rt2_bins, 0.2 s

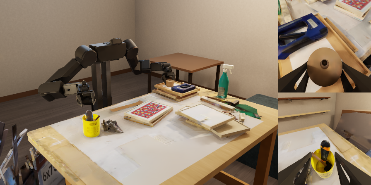R 354 -416 189, 89 -38 -27, -41 -91 -7, 62. L 184 501 79, 61 -38 -70, -55 -84 -2, 68. Camera 1662 -1186 806, -70 63 -34, 67 74 0

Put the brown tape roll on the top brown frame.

0 128 128 128 128 128 128 91 128 128 128 128 127 128 35
